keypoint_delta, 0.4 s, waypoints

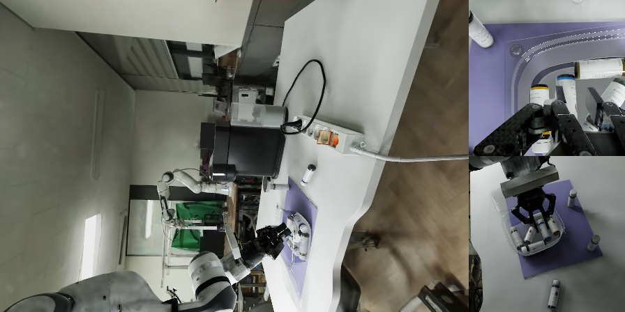R -766 258 110, 28 80 54, 77 15 -62, 29. Camera 308, -89 10 43, 11 99 0

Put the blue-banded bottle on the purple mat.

R496523504504501499498499505
